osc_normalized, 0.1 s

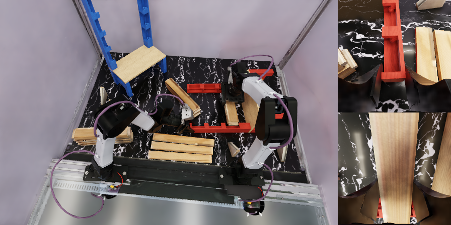R 359 -282 74, 36 1 -93, 2 -100 0, 51. L 231 -95 34, -2 -95 -30, -100 1 1, 35. Camera -193 -1 899, 51 3 -86, 3 -100 -1

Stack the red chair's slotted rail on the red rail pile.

[0.015, 0.050, 0.014, -0.001, -0.002, 0.045, 0.77, 0.000, 0.000, 0.000, 0.000, 0.000, 0.000, 1.00]
